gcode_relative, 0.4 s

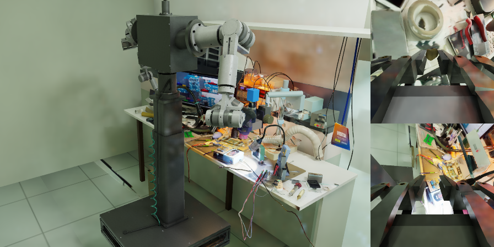R 297 -123 228, 39 59 -71, 92 -15 37, 29. L 472 658 73, 24 -35 -91, -54 -82 18, 23. Base. Camera -893 -1448 907, 55 76 -34, 81 -59 0

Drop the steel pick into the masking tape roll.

T1 G91 G1 X0.0 Y0.0 Z0.0 A0.0 B0.0 C0.0 S30.3
T2 G91 G1 X21.1 Y3.2 Z0.0 A-2.1 B-1.2 C0.1 S19.8
